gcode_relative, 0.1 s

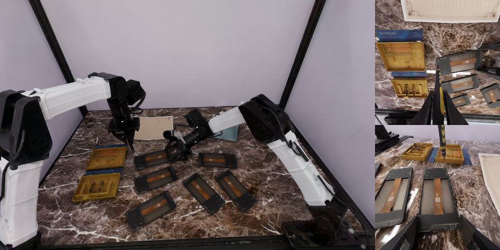R 377 30 13, -14 85 -51, 99 16 -1, 73. L 352 176 129, 5 2 -100, 0 -100 -2, 15. Camera -183 1 622, 77 -7 -63, -10 -99 -1

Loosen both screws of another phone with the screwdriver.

T1 G91 G1 X0.0 Y0.0 Z0.0 A0.0 B0.0 C0.0 S61.6
T2 G91 G1 X-0.1 Y-0.3 Z-0.6 A0.6 B0.5 C-11.8 S0.0
